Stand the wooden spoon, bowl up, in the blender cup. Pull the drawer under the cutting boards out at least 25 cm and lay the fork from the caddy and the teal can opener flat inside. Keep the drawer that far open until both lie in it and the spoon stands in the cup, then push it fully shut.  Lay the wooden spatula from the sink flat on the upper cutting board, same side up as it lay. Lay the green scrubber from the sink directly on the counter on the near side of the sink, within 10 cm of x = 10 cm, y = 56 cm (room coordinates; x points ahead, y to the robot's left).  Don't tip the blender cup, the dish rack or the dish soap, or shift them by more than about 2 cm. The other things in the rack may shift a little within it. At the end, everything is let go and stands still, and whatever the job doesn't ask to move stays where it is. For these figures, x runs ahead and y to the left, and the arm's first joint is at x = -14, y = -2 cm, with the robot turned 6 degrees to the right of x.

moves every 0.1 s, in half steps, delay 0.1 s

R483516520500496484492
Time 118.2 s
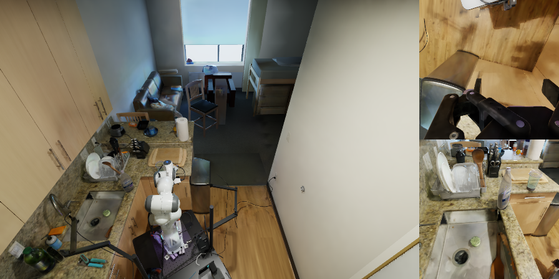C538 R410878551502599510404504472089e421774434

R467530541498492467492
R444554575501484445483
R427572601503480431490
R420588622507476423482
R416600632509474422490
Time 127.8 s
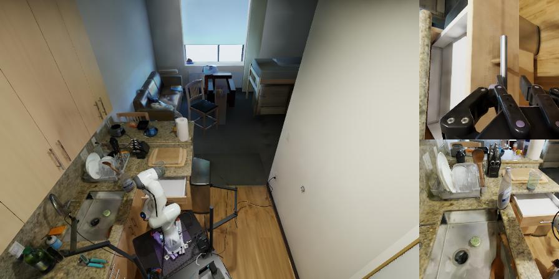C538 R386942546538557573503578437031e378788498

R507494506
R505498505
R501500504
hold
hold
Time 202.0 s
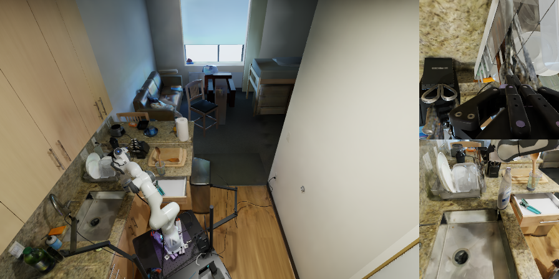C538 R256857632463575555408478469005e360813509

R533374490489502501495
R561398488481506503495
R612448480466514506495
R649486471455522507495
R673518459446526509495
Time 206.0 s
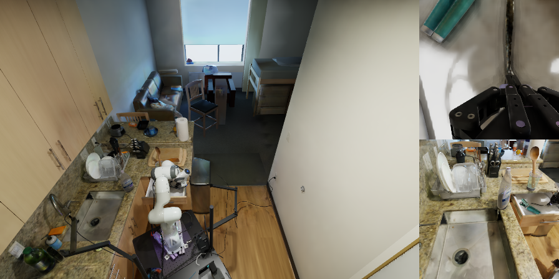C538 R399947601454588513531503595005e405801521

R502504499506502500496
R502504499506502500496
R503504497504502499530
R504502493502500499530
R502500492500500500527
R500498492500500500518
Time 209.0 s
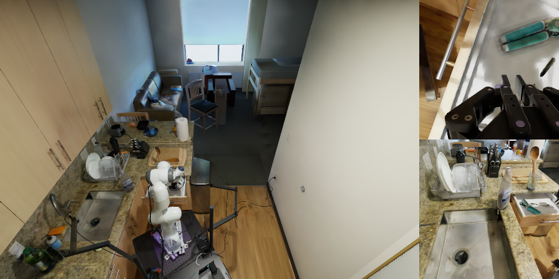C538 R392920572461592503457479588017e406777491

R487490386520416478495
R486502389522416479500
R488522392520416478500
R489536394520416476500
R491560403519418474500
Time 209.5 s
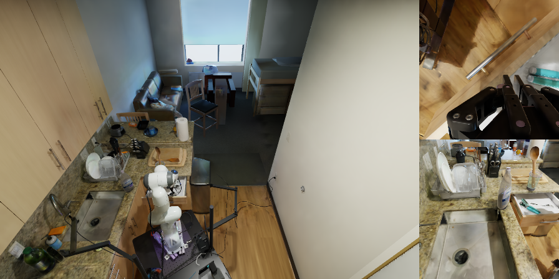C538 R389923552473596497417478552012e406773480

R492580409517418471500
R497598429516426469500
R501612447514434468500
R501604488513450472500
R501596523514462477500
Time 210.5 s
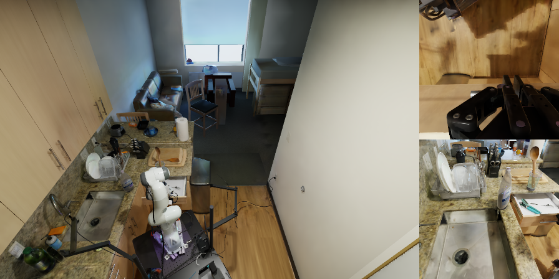C538 R389944546498600509400498498012e395781497

R492514665529502499500
R492512673531502499500
R492512675531502499500
R492512675531500499500
R492512675531500499500
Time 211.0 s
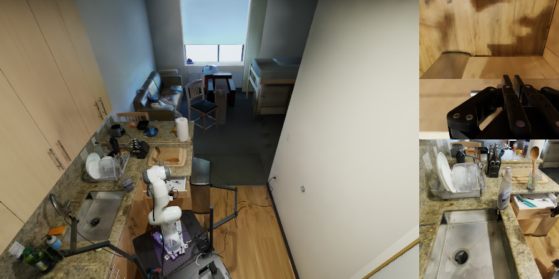C538 R388944568499597525400500498012e395788506

R492510675533500500500
R491510677533500500500
R491510677533498500500
R493510678533498500500
R492508675533498500500
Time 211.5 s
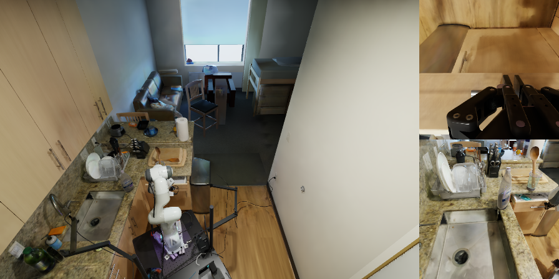C538 R388944591501591541400501499012e396796516

R492508673531498499500
R492508657527498500500
R492506640520498501500
R492506622516496500500e485556533
R494506608513496499500e481548526
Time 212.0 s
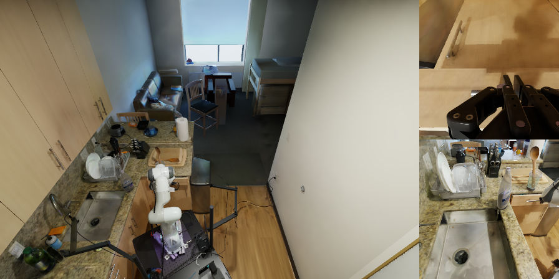C538 R387945611501586552400501500012e396805523

R493506593508498500500
R494506581
R493506570
R493506562
R494506550
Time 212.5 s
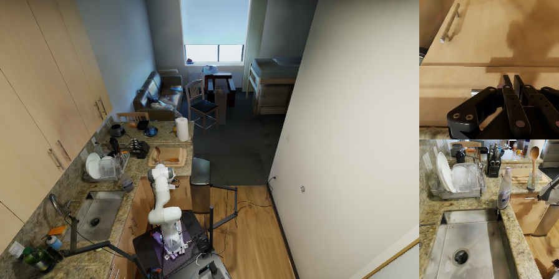C538 R387945620501584554400502499012e394809525

R494506542
R495504538
R495504538
R495504538
R495502538
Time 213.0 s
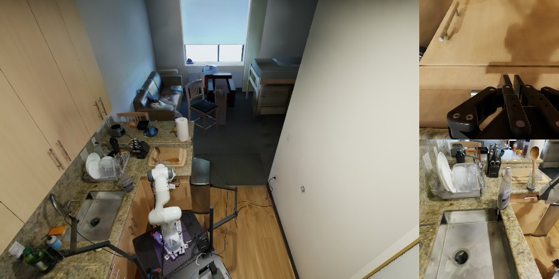C538 R387945621501584554400502499012e394809526

R495500536
R496498534
R496496534
R496492532
R497492530506500500500
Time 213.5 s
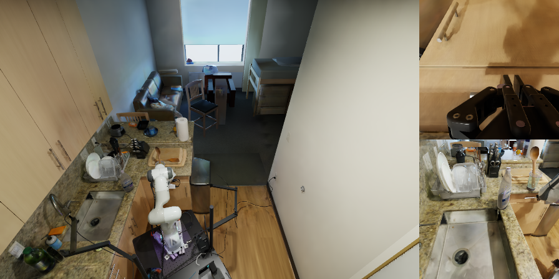C538 R387947622501585553400501499012e393810526

R497490530506500500500
R497490530506500501500
R497490530506500501500
R497490530506500501500
R498482501506498501521
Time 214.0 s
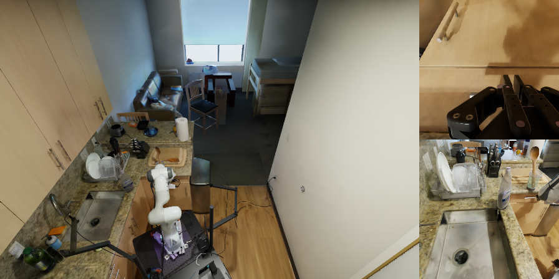C538 R387947622501585553400502499012e393810526

R498472475506498501521
R498460442506500501540
R496452408504500501535
R494454400501498502538
R498462401498498501529
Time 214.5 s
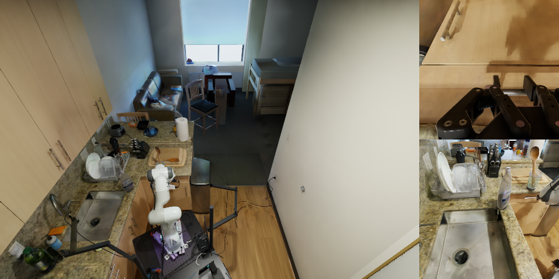C538 R386942616502582557400502500050e394807524

R503474422498498501520
R505484446496498501511
R503490462
R503494472
R502498476
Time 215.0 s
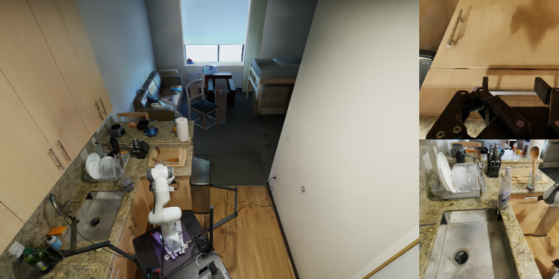C538 R387939610502583556400502499071e395802521

R502498476
R501498478
R499496485
R500496492
hold
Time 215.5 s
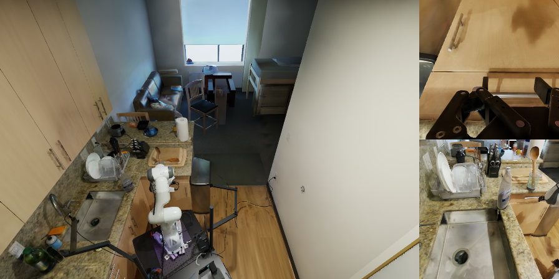C538 R387939607501584555400502499071e397801520

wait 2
R499502504
R499502504
R499502504
R499502504
R499502504
R499502504
R499502504
R499502504
R499502504
R499502504
R499504504
R500504502
R500504502
R500504500
R500504500
R500504500
hold
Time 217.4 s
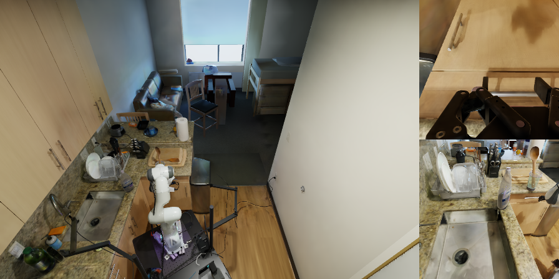C538 R387939607500583555400501499071e397800520

hold
hold
hold
hold
hold
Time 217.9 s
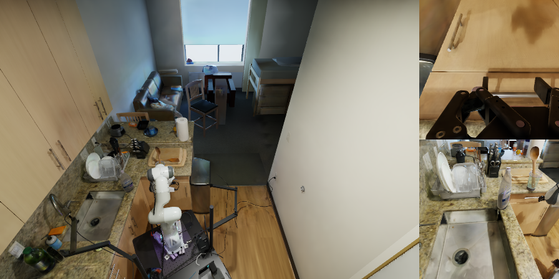C538 R387939607500584555400501499071e397801520

hold
hold
hold
hold
hold
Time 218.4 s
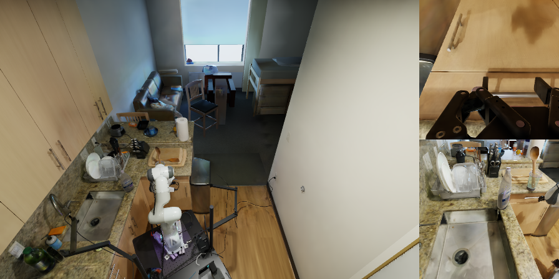C538 R386939607500584555400501498071e397801520

done
